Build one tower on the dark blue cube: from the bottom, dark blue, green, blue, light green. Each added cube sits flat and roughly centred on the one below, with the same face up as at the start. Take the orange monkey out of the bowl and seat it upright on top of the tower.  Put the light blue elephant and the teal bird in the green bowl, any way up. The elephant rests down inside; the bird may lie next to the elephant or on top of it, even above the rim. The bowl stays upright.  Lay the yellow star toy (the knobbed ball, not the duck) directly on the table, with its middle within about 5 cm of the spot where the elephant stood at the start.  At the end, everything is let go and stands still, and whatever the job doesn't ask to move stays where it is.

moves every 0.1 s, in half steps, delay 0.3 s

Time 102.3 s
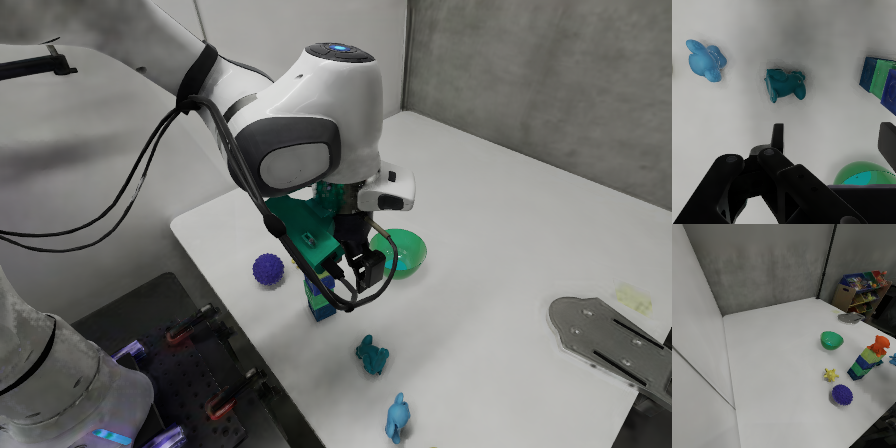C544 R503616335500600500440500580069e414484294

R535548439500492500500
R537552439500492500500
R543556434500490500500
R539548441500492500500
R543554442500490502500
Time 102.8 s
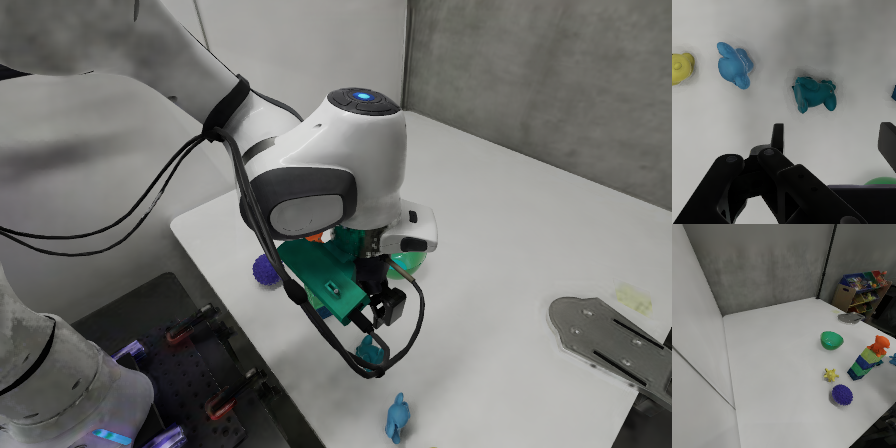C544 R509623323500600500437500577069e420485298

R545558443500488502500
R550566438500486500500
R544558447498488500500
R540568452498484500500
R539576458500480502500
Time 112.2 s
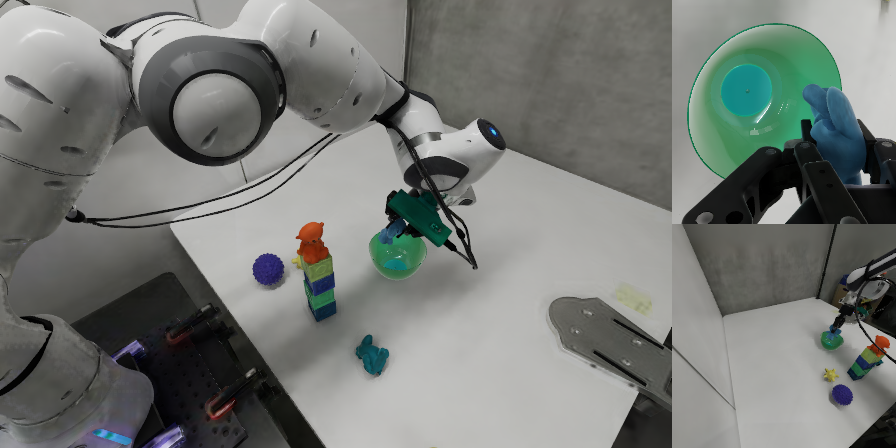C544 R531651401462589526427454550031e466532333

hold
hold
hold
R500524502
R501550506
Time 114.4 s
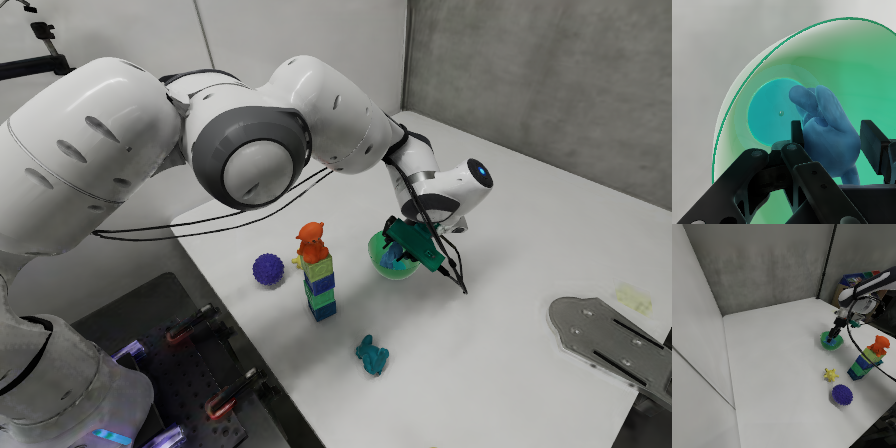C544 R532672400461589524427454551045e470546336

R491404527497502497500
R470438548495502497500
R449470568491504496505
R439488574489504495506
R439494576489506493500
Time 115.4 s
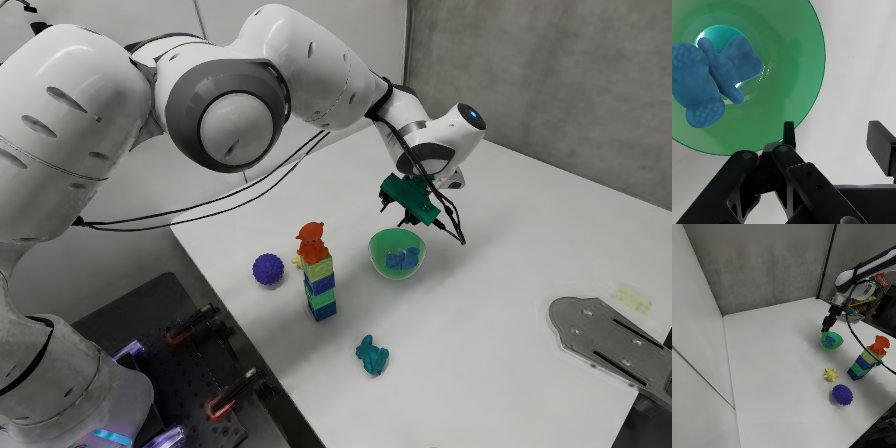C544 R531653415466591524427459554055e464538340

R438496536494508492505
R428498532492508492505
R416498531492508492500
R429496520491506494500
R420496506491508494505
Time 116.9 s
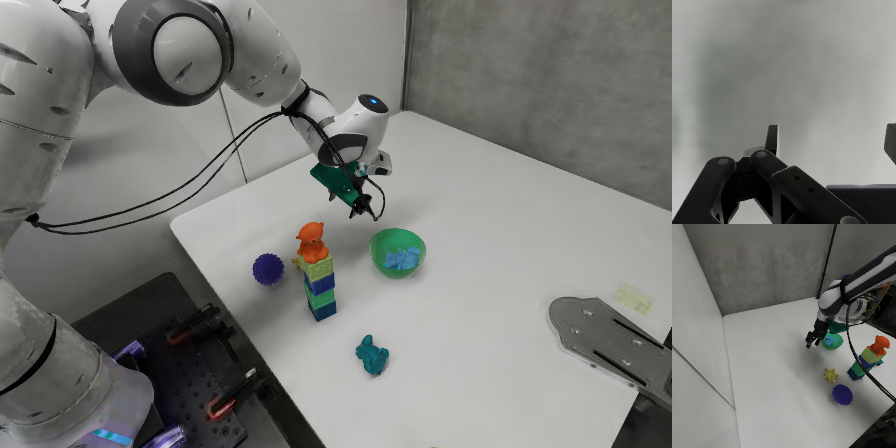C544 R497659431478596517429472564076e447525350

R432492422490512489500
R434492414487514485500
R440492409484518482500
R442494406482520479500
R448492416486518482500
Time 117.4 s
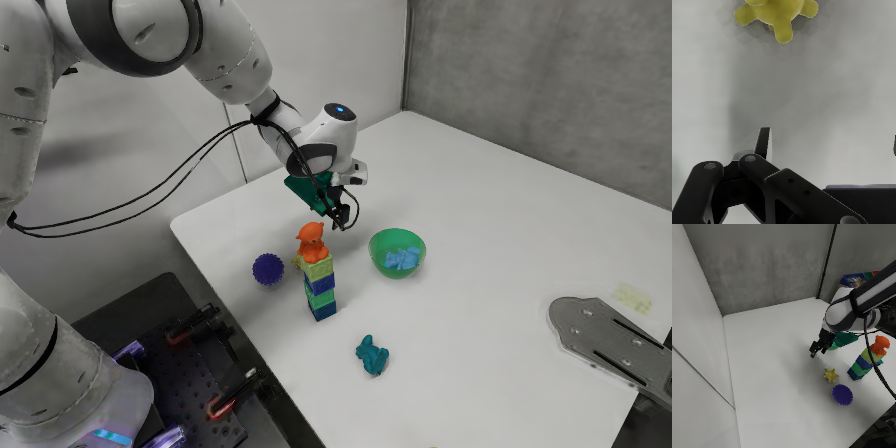C544 R484662423483598513432479570086e440518349

R458496426487516485500
R469498433491514487500
R480502440491512487500
R484502447492510490500
R487500454494508490500
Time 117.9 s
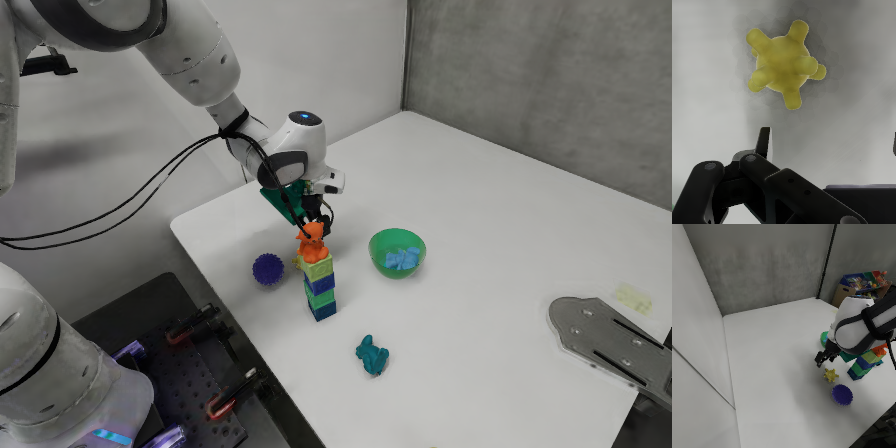C544 R475665413492600506437491577086e431513350

R489498458496508491500
R491498461496508491500
R491498461496506491500
R490498463496506493500
R493496468496506493500
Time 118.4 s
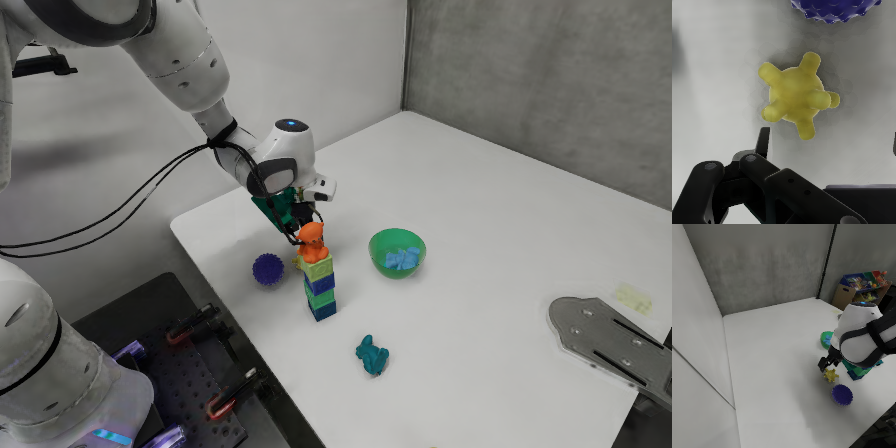C544 R472667408496600502440496580086e428513352

R497494470498506493500
R502492476498504493500
R502492476499504496500
R504492476
R504492476
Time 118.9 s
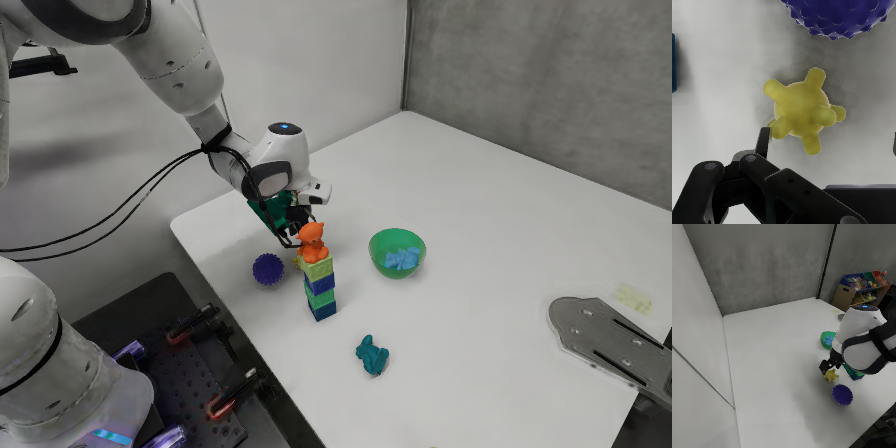C544 R471669406498600500441498581086e426513352

R501490480
R497490487
R495488495
R496490499
R498492501
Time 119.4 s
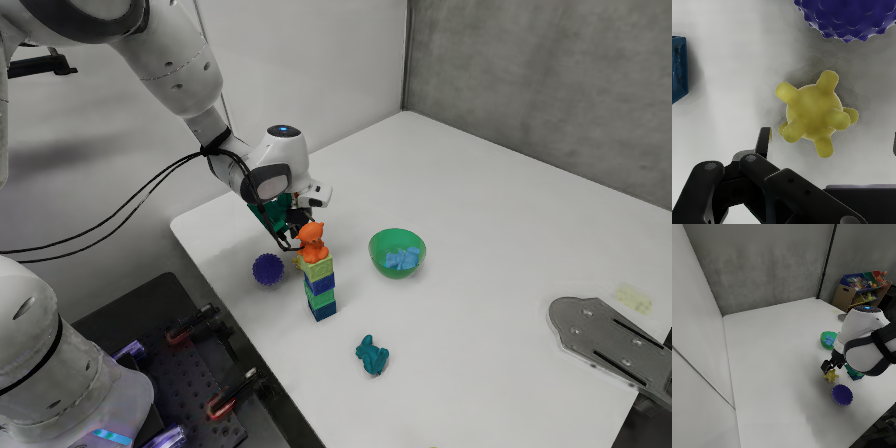C544 R472669403499600499442500582086e426512353

hold
hold
hold
R500504500
hold
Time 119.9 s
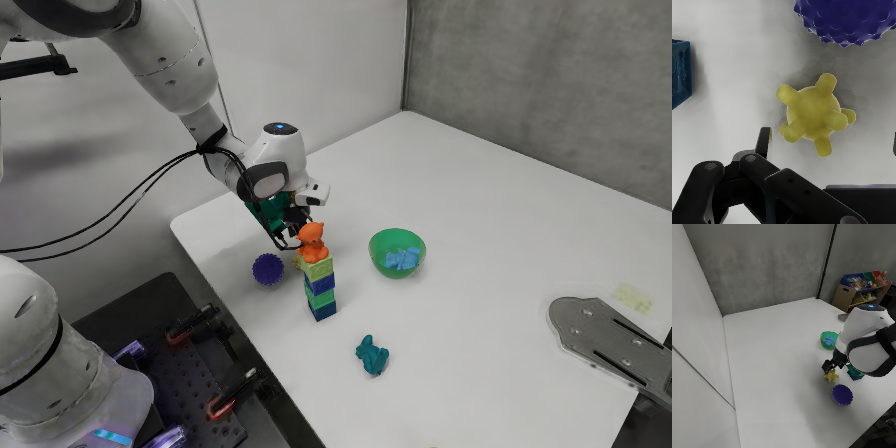C544 R471667403500600500442500582086e425511352

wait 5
R501526502
R503546505
R503566505
R505580512
R506576516
R510568519
R509550521504498499460
R511534521504498499460
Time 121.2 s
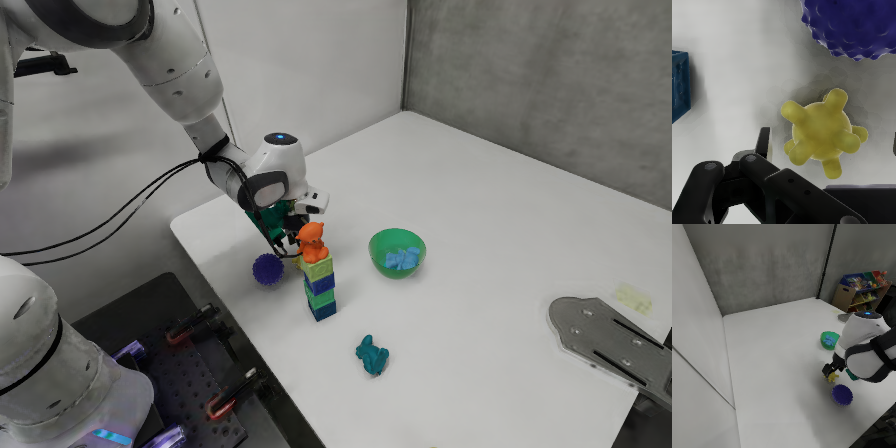C544 R470674401500600498443501582086e426515354

R509522521506498499460
R507516520506500501460
R506514518506500501460
R506514516504498501460
R503496511504498501460
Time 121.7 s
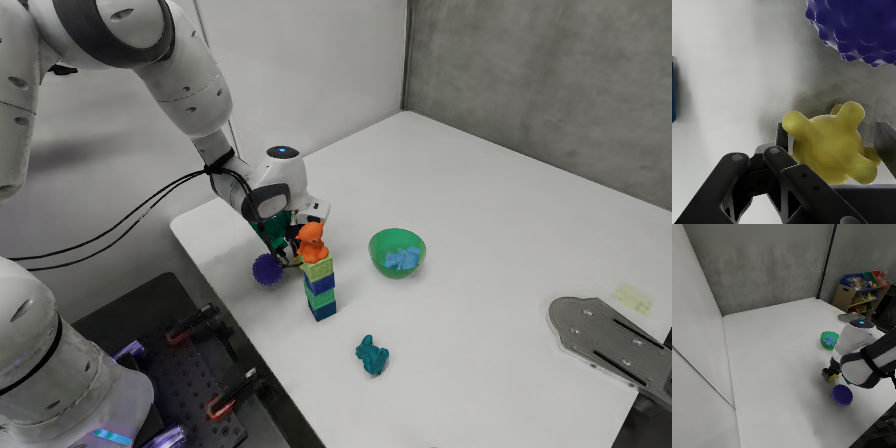C544 R470681401500600498443502582059e428520358

R502480507504498501460
R502444507504494501460
R503410505504490501460
R507370496502482500490
R510340486501474502490
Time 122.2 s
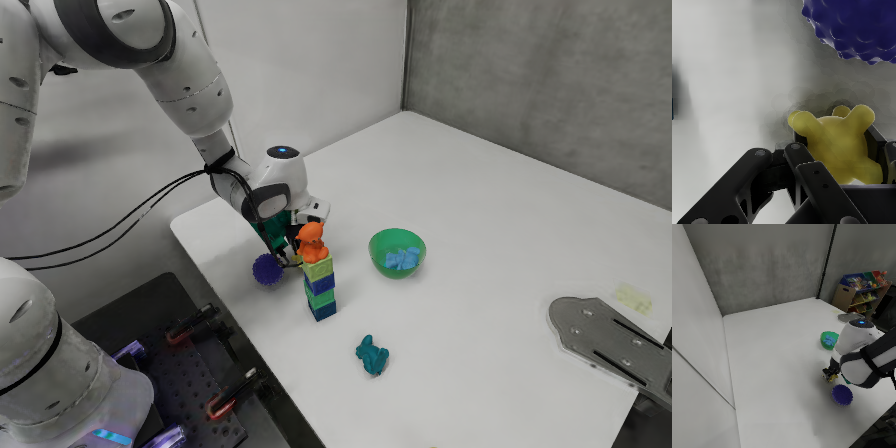C544 R470680402500600498443502582041e428519357

R514326475500470502490
R520324468500468502490
R529330456500468502490
R537338449500468502490
R547350441500468502490
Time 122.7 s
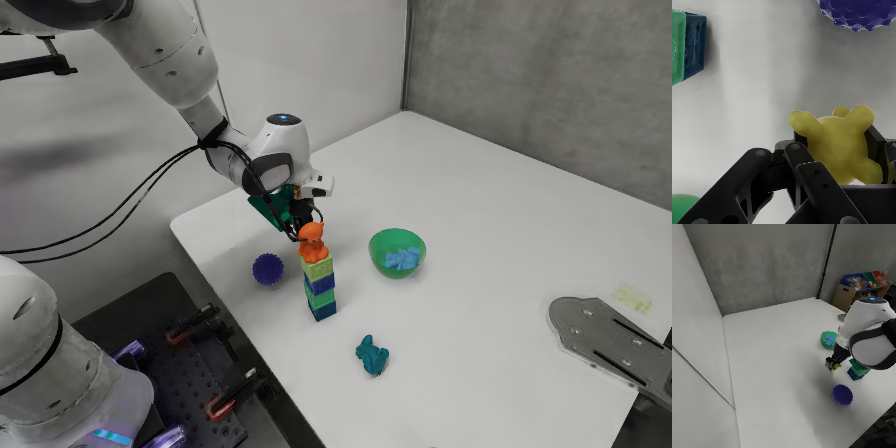C544 R475660403501600500435501576041e425507347

R556358437500468502490
R569368428501468502490
R576376422501468502490
R583388413501466502490
R588396410500466500490
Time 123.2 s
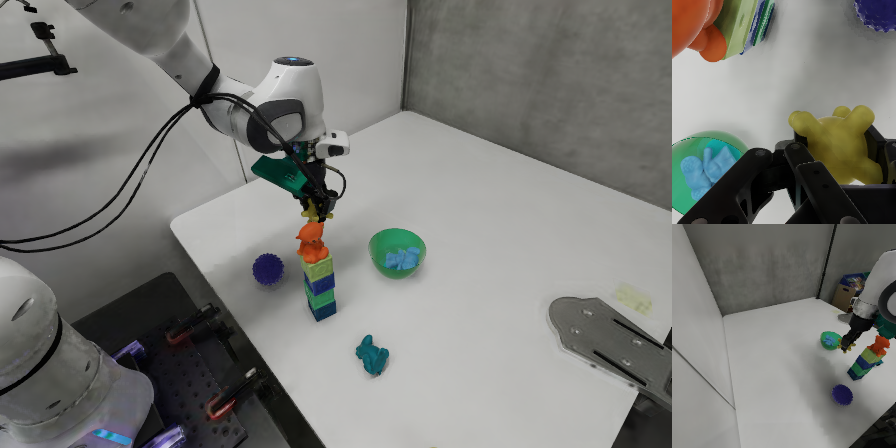C544 R485632395501600499423501563041e421493329

R580416416500470500490
R572432423500472500490
R564444429500474500490
R547460452498480500490
R546466447499480498490
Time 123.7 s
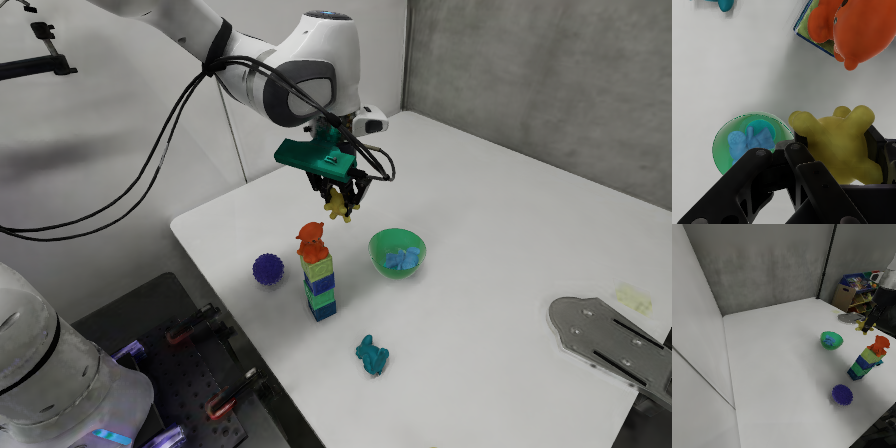C544 R500615379500600500413500549041e421488315

R547470441499480498490
R554468429499478498490
R545472441500482500490
R543476434500482500490
R541480432500480500490
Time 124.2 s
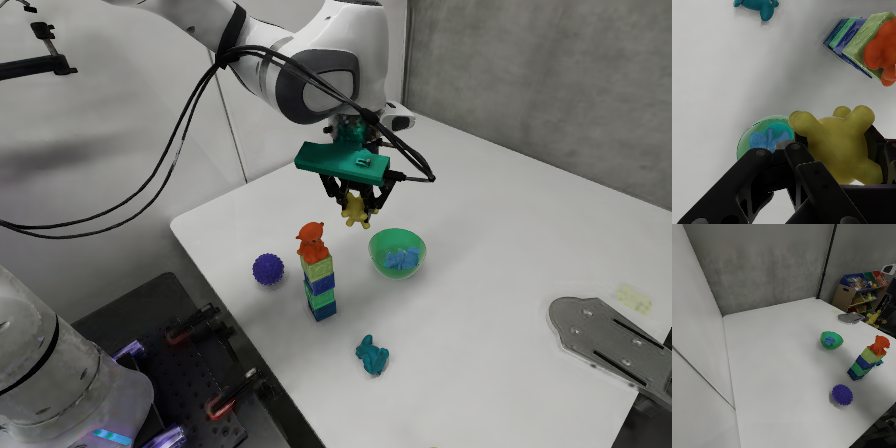C544 R508610367500600500408500540041e421487310

R543484422500478498490
R536486437500482498490
R531494431500482498490
R526500428500480498490
R526508418500478498490
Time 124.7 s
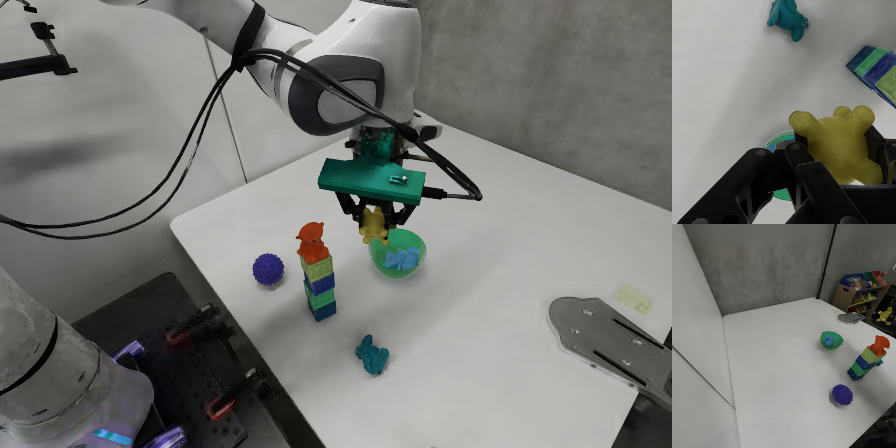C544 R515609354499600500405499532041e422487307

R520506433500482498490
R521514431501482496490
R521522431501480494490
R521532423501478494490
R519526437501482494490
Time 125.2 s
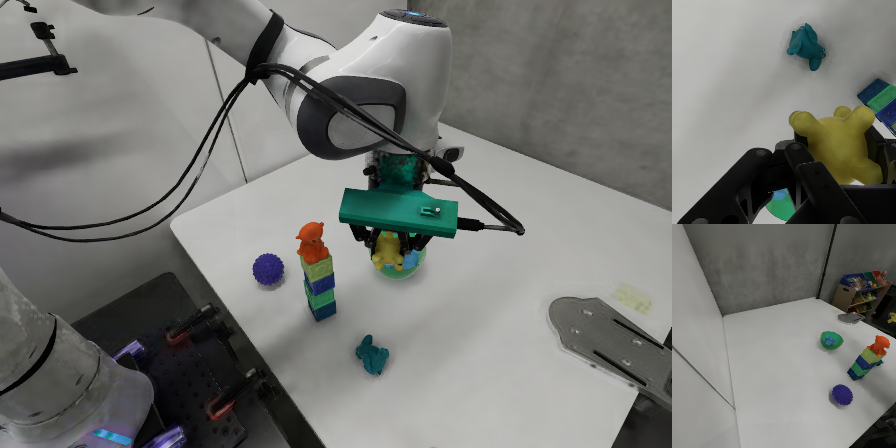C544 R519610340498600499403498523041e423487305

R519534437501482494490
R519542439501482494490
R518552432501480496490
R517544446503484497490
R517550446503484497490
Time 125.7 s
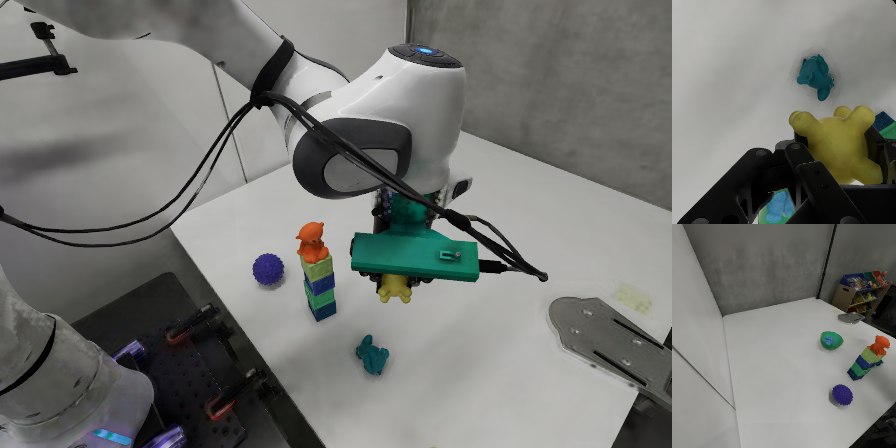C544 R520615329498600499401498515041e424487303

R519556447503482495490
R516566442501480494490
R516554452501484494490
R515560454501482496490
R514566458501480496490
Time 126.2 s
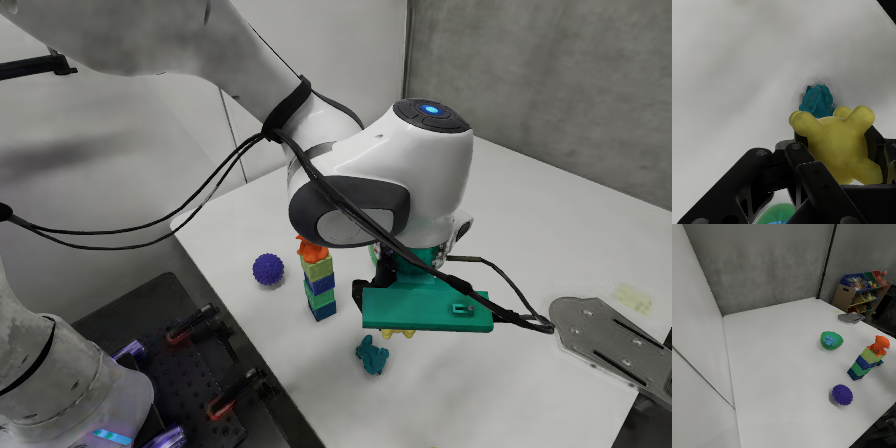C544 R520625317498600500400498505041e429488305

R515576456501478496490
R515564464501482496490
R514570466501478496490
R515576471501472494490
R515584471501468494490
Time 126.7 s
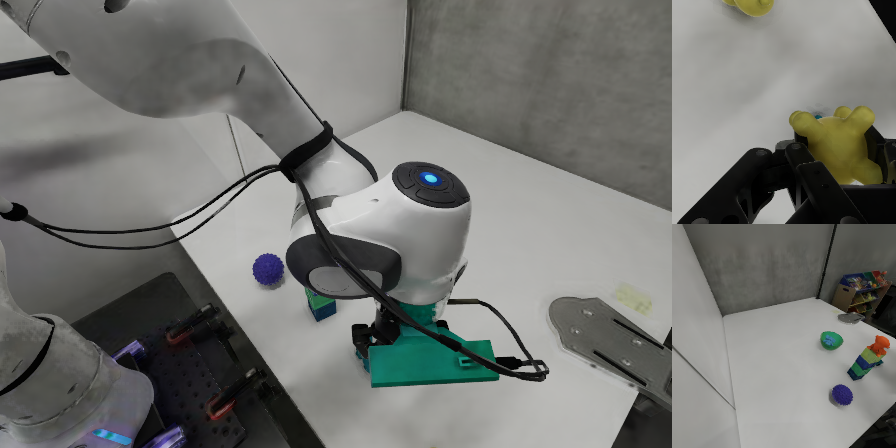C544 R520636307498600500400498495041e436492308

R513596470501460494490
R513602472501454496490
R517578481501462496490
R520574486501462496490
R526568494501460494490
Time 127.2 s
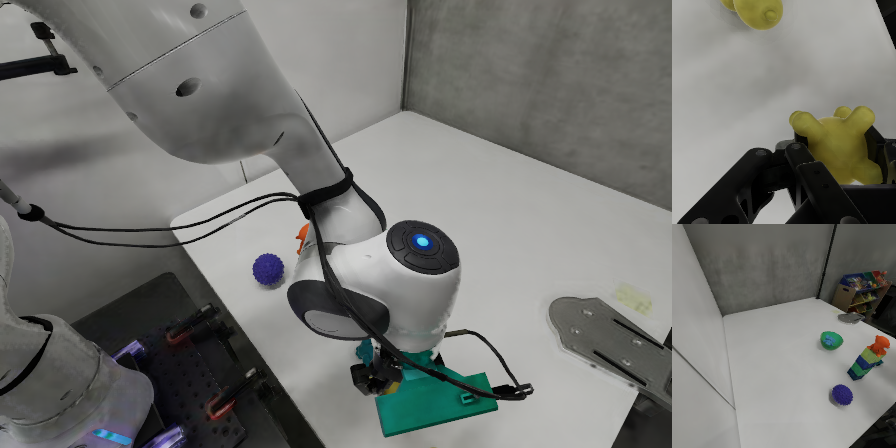C544 R519651302498600500403498478041e445498310

R527558498503464495490
R527556498503470497490
R527552498503478497490
R529546501503482495490
R526542502503484495490
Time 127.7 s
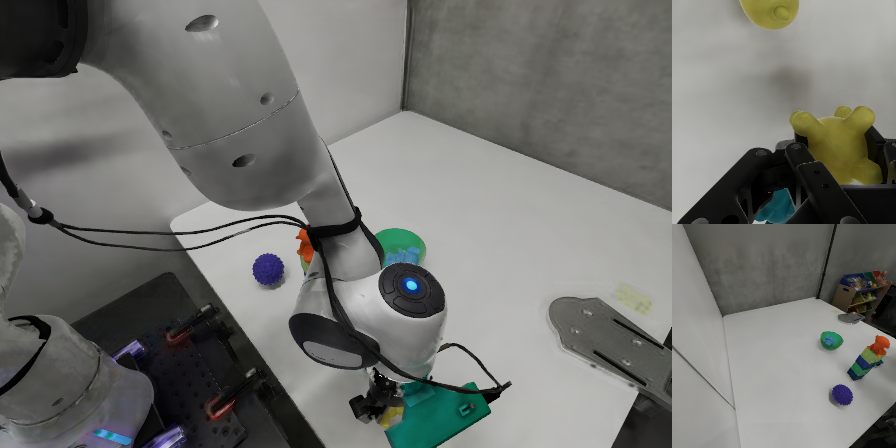C544 R517663299498600499410498456041e455504309

R524536502503486495490
R524532502503488497490
R524528502501490496490
R524528502501490496490
R524528504501490494490
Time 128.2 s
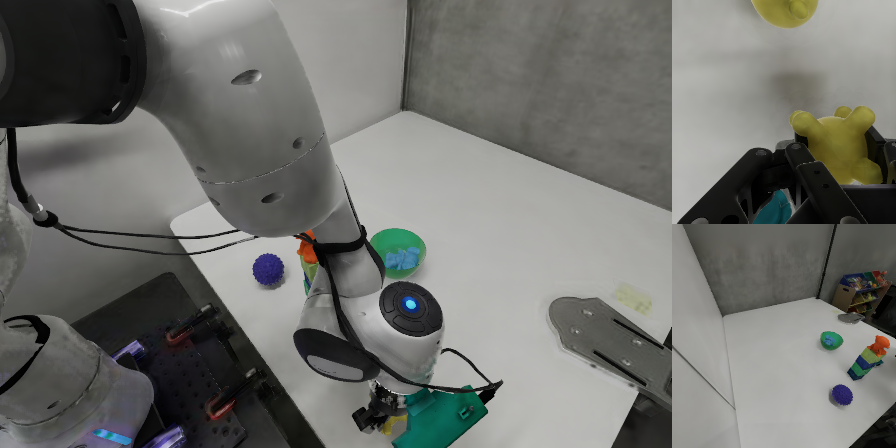C544 R518670299498600499415498447041e460509308

R522524503503490495490
R522518501503492497490
R522512501503494497490
R522506501503496497490
R520506503503496497490
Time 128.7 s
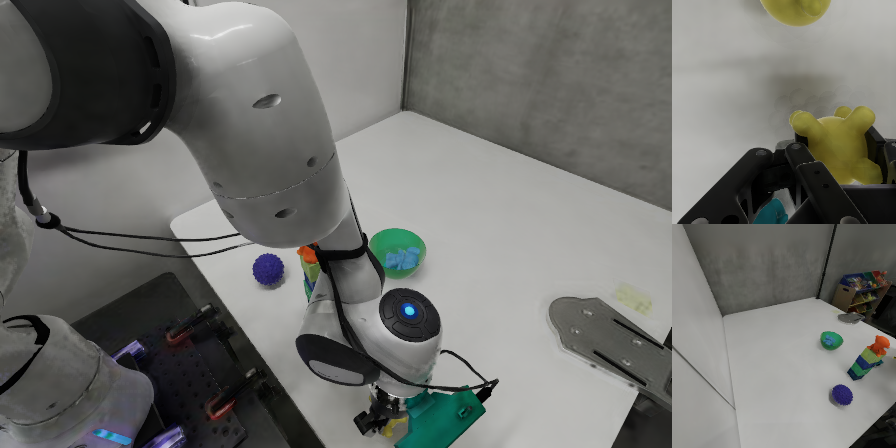C544 R518674299498600499417498444041e463512307

R520506503
R516506500
R513504499
R506504499
hold
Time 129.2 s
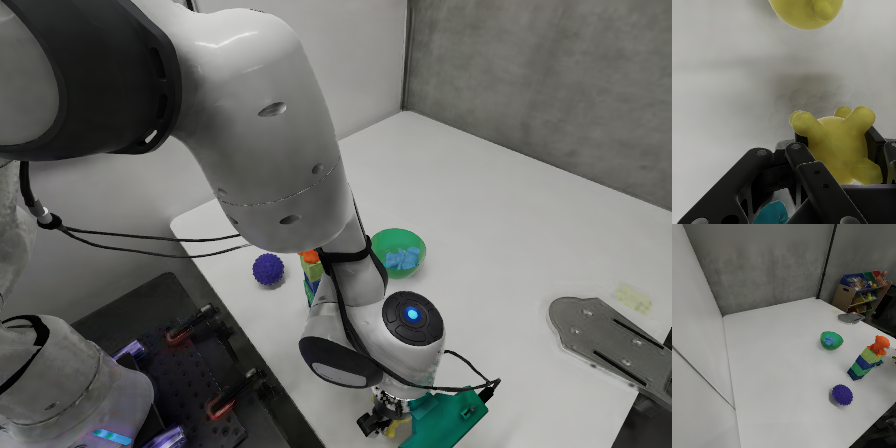C544 R520674299499600500418499443041e464513306

hold
hold
hold
hold
hold
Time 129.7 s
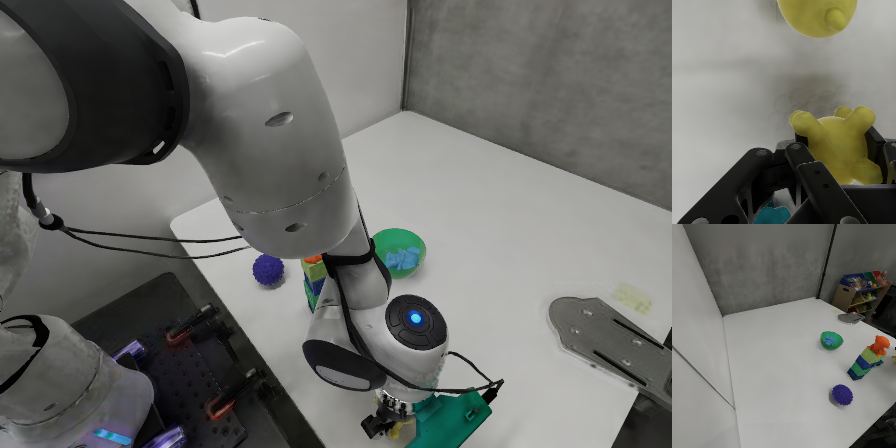C544 R521675299499600500419500442041e465514306

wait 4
R503508505
R508518508
R508524508
R508530508
R507532506
R507532504
R506526501
R506522501
R506518501500502498523
R506514501500502498523
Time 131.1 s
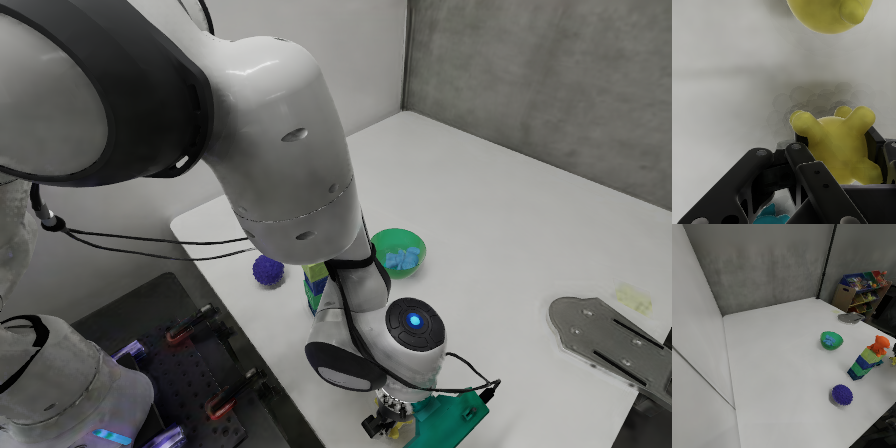C544 R521679300499600500419499441040e467517306

R506510501500502500523
R506506501500502500516
R501474502502502500507
R496446501
R491406512
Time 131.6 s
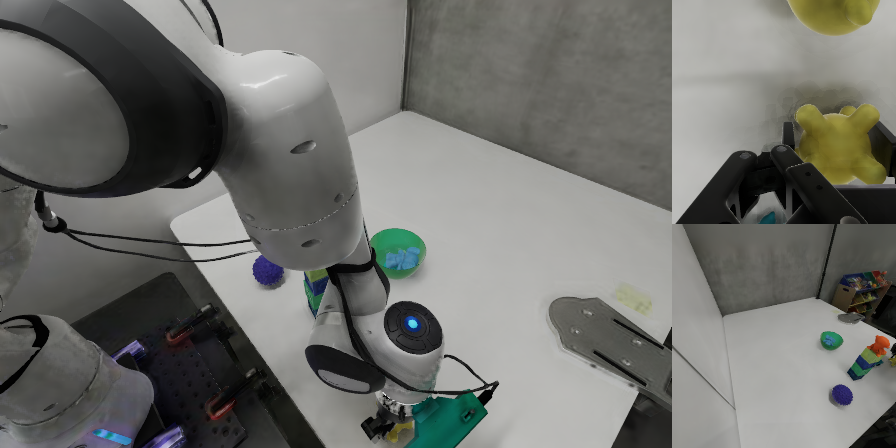C544 R522681300500600500419500442060e467518306

R483370521
R468380548502502507508
R454402573502502509508
R444432589502504511507
R447460565500502510500
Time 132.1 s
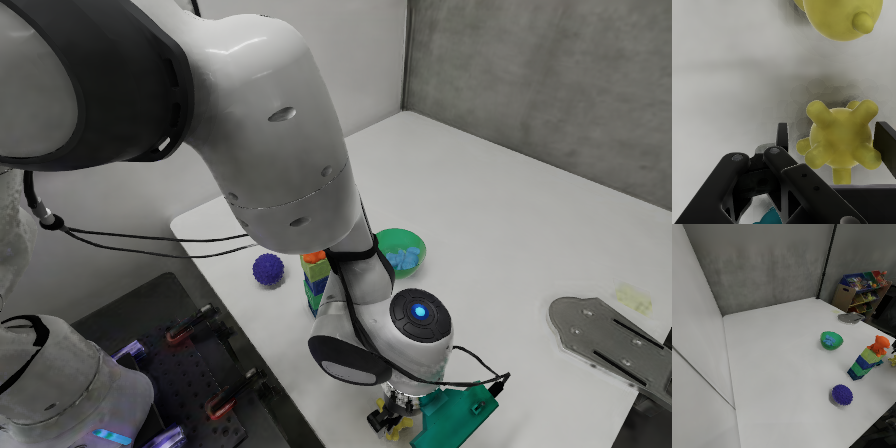C544 R525672301502600501419502442064e464513307

R450478562500504510510
R454488561502504511510
R457490566503506513508
R462490563503504511500
R468500554506504510500
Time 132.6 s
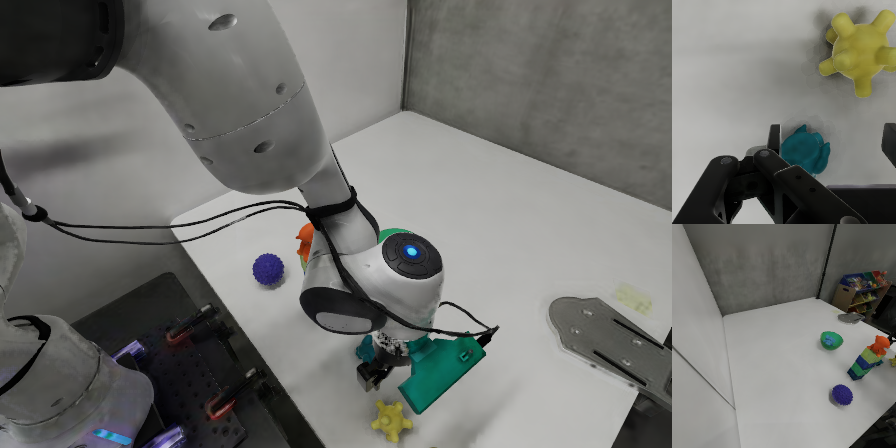C544 R520663316499600504418501443078e455505311

R476508541506504510500
R480514532508506510500
R484520525506504510500
R489522520506504508500
R494522517506502508500
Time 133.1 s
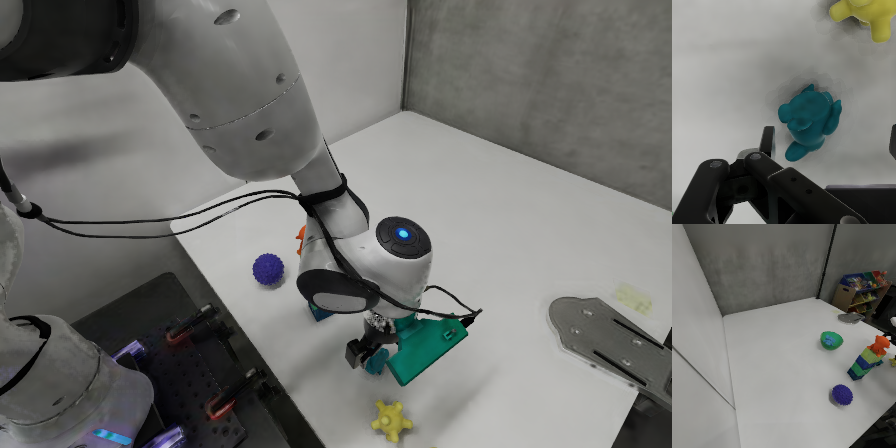C544 R515664326495600507417499444082e454505313

R494520515506502508500
R497520514504500507500
R497518514505500505500
R497516514505500505500
R495512511503500505500
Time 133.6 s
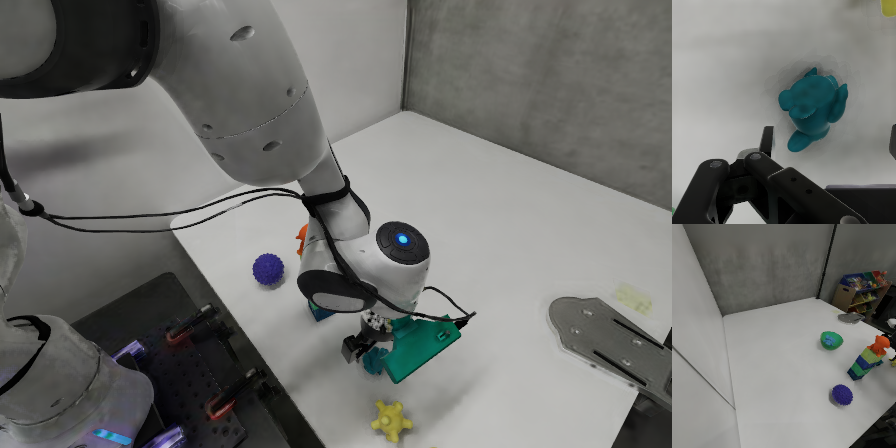C544 R514667330492599510416499446082e456507313

R499508506
R499504504
R500504502
R498502501
R498504501
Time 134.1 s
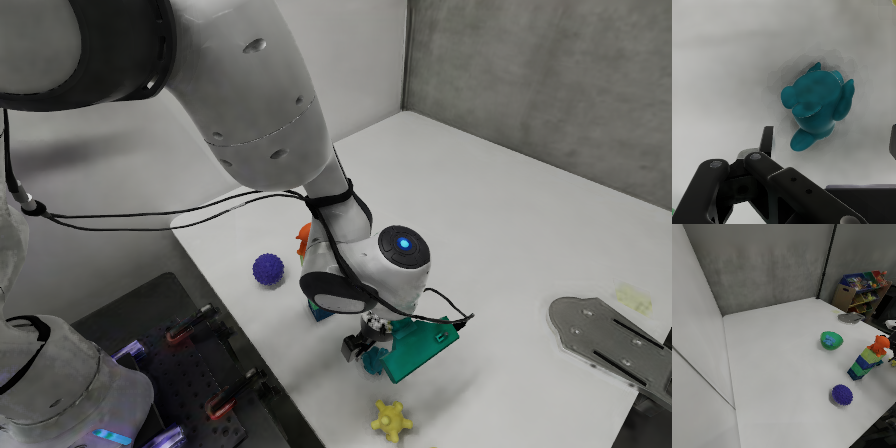C544 R513668331491599511415499447082e458508313

R496502501
hold
hold
hold
hold
hold
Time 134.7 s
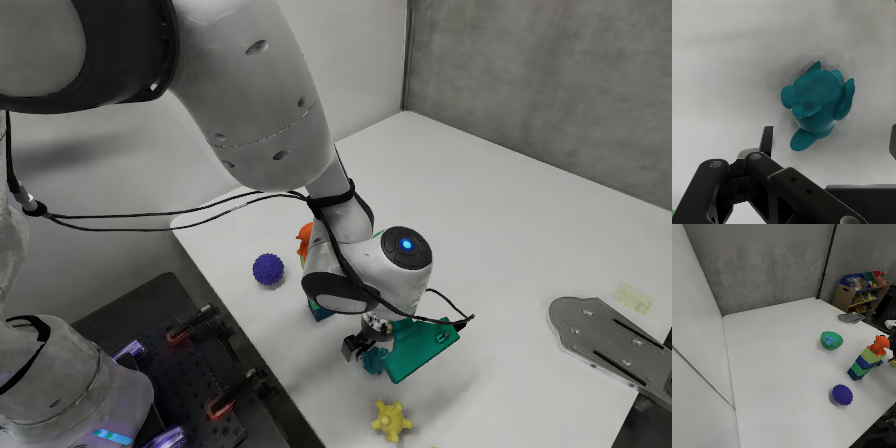C544 R513669332490599511415498447082e458509313

hold
R501522502
R503544503500502500500
R504562501
R508576500
R509572498
R511562498
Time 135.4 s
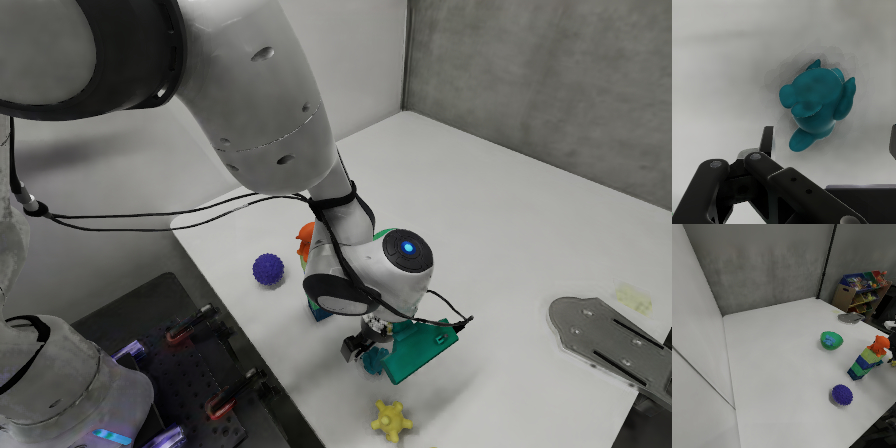C544 R513671332489599512416497446082e460510313

R513544499499502496460
R513528499499502496460
R512514501499502496460
R510508500499500496460
R508506500499500496460
